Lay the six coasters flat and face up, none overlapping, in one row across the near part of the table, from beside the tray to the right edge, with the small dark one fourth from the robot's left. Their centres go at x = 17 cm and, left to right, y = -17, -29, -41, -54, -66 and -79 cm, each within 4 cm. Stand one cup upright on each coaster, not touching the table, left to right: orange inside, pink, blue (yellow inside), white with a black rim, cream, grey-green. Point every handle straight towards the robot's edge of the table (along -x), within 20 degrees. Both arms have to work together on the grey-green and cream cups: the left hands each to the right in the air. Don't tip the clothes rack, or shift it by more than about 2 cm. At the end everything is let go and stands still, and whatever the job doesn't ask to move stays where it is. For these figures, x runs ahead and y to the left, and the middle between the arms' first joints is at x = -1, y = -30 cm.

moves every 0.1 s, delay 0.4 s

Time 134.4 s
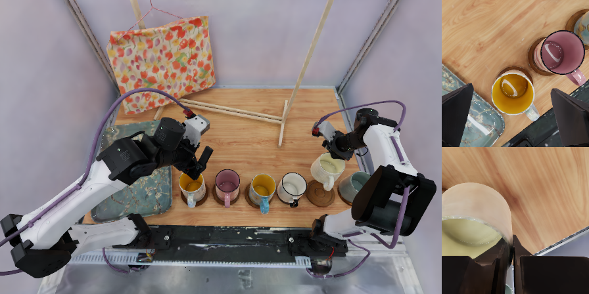C560 R598688347475592530547485587006 L478650332548570553574501432089

R490509491498496506495
R491507492498497505495
R490507490497498506495
R490508489496498506495
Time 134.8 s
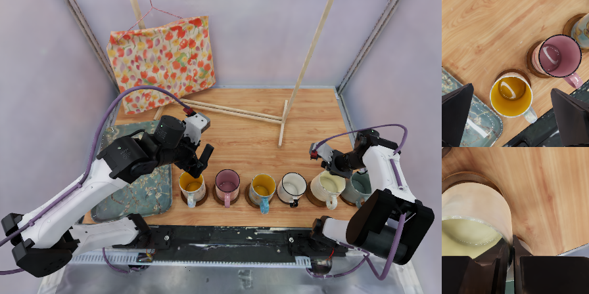C560 R595693335472592526536485592006 L479649333549570553574499433089

R491507489496498505495
R493504492497499504495
R494503493497499503495
R496502495497500502495
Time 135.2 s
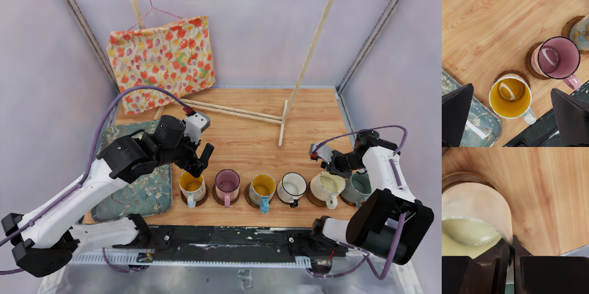C560 R595694335471592527534484593006 L479649333549569553574499433089

R498501496
R499501498
hold
hold
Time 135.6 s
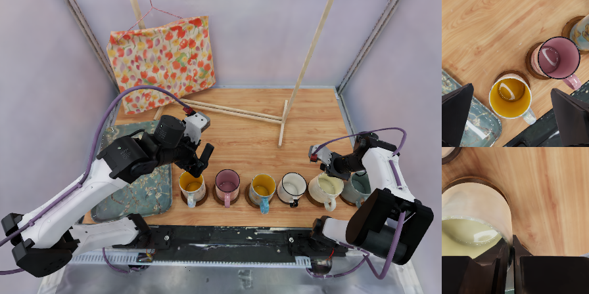C560 R593695334468591525533486593006 L479649333549569553574499433089

hold
hold
hold
hold
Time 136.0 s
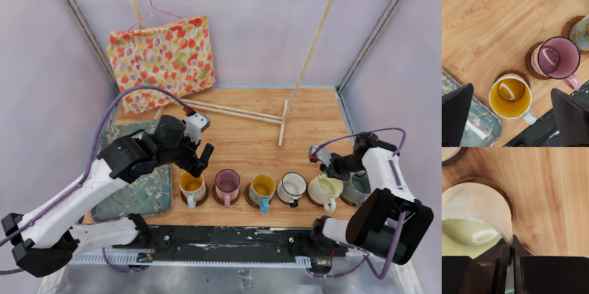C560 R593695333467591524533487594006 L480649333549569553574499433089

hold
R502503500500502500495
R502506501
R502510501500503500495
R501514501
R501513502
R502511503
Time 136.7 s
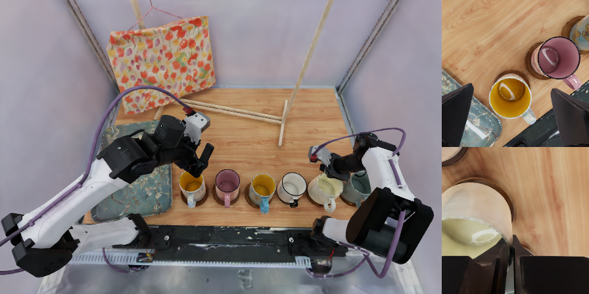C560 R593695333467591523533488594006 L480649333549569553574499433089

R503507505502501499495
R502507503
R502506503502500499523
R502505503502500499523
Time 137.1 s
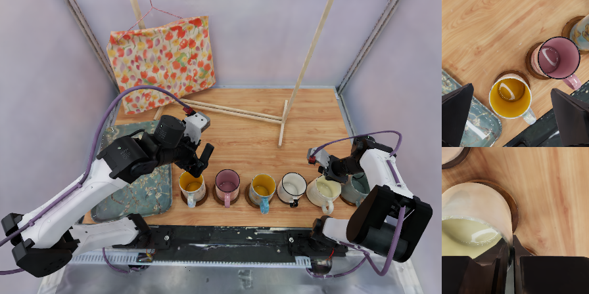C560 R592698332466591522535490593006 L480649333549569553574499433089

R502501502501500499521
R502496503
R502484503
R502472504
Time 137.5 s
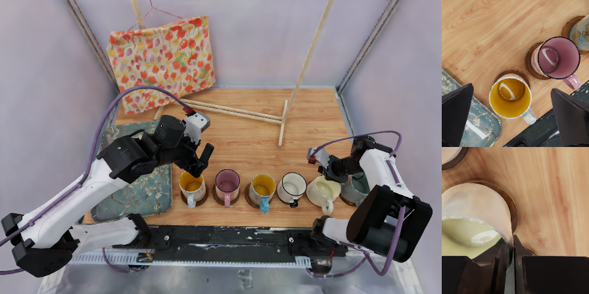C560 R592699332466591523536490593017 L480649333549569553574499433089

R505452504502508500500
R506440502501515502500
R508442500501530506500
R510450499501541509500
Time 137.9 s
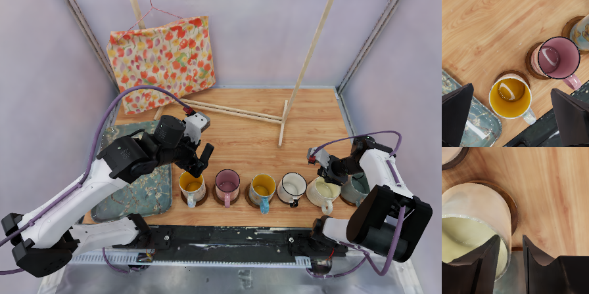C560 R593698332466591523536490593028 L480649333549569553574499433089

R509463496501549512519
R510467497502552513519
R511466501505554512532
R514464504507555511520
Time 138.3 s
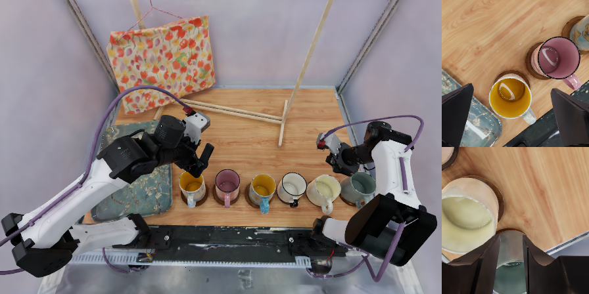C560 R595681336470590532550487586028 L480649333549569553574499433089

R516462506509554509534
R520460508510553506521
R523462508510546503520
R524464508509538500506
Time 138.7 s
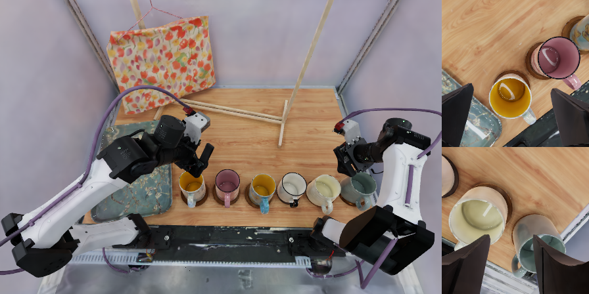C560 R598672334478587544585495552058 L479649333549569553574499433089

R521474507507526498500
R518483507505516496500
R514490506504509495500
R514491506504506494500
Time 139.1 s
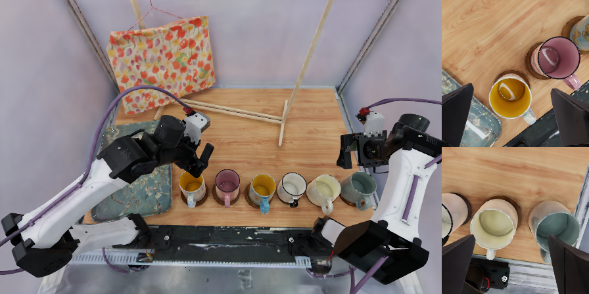C560 R600662334492583555600503509087 L479649333549569553574499433089

R513491506504504494500
R513491506504503494500
R512491506504503494500
R509493505504502495500
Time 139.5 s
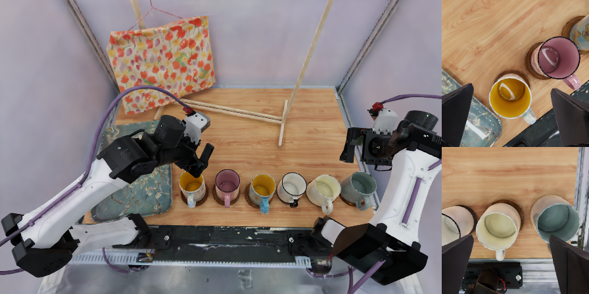C560 R602659335499582557600506494089 L479649333549569553574499433089

R506496503502501497500
R502498502
hold
hold
